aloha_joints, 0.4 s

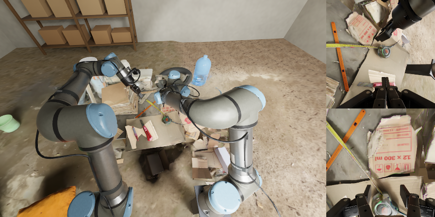R joints -65 -120 -89 -58 98 27, 651 -111 95, 2 13 -99, -4 -99 -14, 59. L joints -87 -117 -69 -101 62 59, 621 80 256, -23 -51 -83, -72 -48 49, 0. Camera -63 -51 897, 65 -2 -76, -6 -100 -2
[-1.510, -2.038, -1.211, -1.762, 1.086, 1.034, 0.00, -1.134, -2.088, -1.555, -1.011, 1.710, 0.476, 0.68]

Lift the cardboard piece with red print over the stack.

[-1.667, -2.310, -0.935, -1.707, 1.165, 1.038, 0.00, -1.252, -2.231, -1.439, -0.986, 1.736, 0.458, 0.67]
